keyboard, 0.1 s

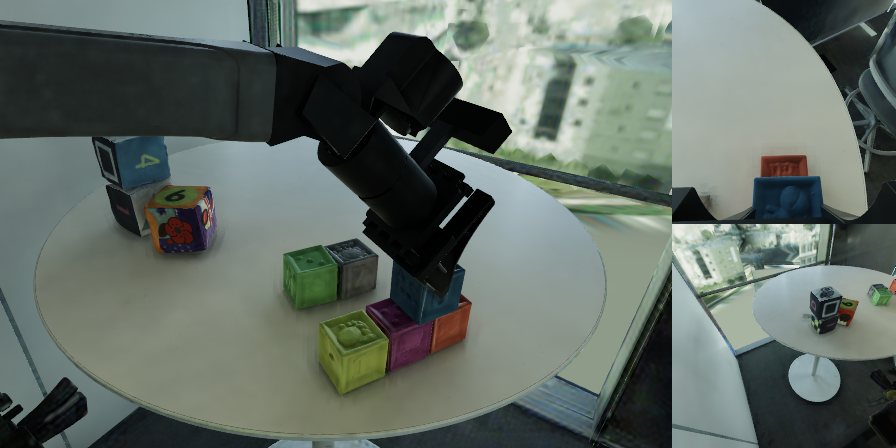R 99 279 387, 61 72 33, 48 0 -88, 46. Camera 374, 1 49 87, 100 -2 0

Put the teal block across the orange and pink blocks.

> f1 x10
